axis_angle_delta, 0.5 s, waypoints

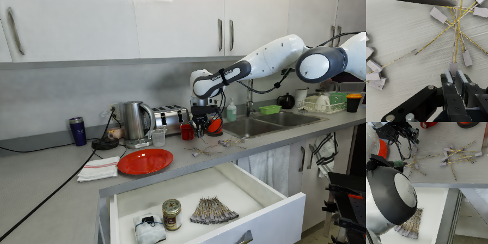R 773 -122 70, 2 0 -100, 80 60 1, 11. Camera 368 707 383, 51 -83 -24, -86 -51 -7

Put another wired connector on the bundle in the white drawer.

position: -2.8 3.1 0.6; rotation: 0.04 0.06 1.00 31.3; gripper: 0.0
